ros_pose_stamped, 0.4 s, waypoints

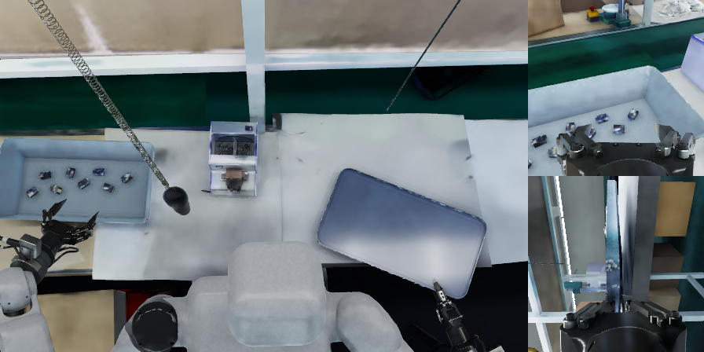R 89 -471 26, 94 33 -1, -1 0 -100, 8. L 291 444 153, 73 -30 -61, -37 -93 1, 88. Camera -7 -13 1654, 24 -1 -97, -2 -100 0
right_pose: {position: {x: 0.0892, y: -0.4710, z: 0.0262}, orientation: {x: -0.579, y: 0.411, z: -0.407, w: 0.574}}
right_gripper: {position: 0.0077}
left_pose: {position: {x: 0.2907, y: 0.4441, z: 0.1531}, orientation: {x: 0.882, y: -0.170, z: 0.430, w: 0.086}}
left_gripper: {position: 0.0878}

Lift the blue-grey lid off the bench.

right_pose: {position: {x: 0.0893, y: -0.4705, z: 0.0403}, orientation: {x: -0.577, y: 0.410, z: -0.408, w: 0.576}}
right_gripper: {position: 0.0006}
